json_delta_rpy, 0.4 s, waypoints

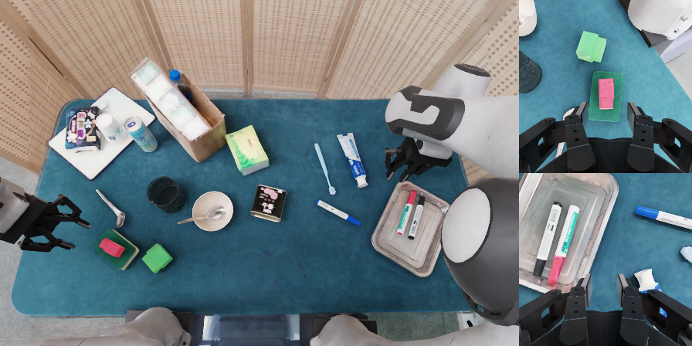R 450 -403 105, -34 6 -94, 18 98 -1, 30. L 238 442 153, -21 -41 -89, -89 45 1, 46. Camera 151 -4 855, 36 0 -93, 4 -100 2

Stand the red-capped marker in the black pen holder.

{"right": {"position": {"x": -2.7, "y": -87.9, "z": -13.2}, "rotation": {"roll": 2.0, "pitch": 9.7, "yaw": -13.4}}, "left": {"position": {"x": 0.0, "y": 0.0, "z": 0.3}}}
